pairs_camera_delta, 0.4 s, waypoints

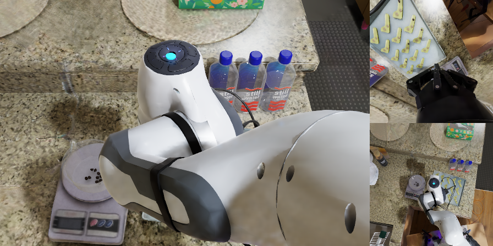R -43 101 785, -7 53 85, -68 60 -43, 0. Camera 812, 2 -60 -80

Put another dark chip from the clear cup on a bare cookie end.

position x=-170 y=-43 z=+36 rotation rx=+1.5 ry=-15.8 rz=-13.4
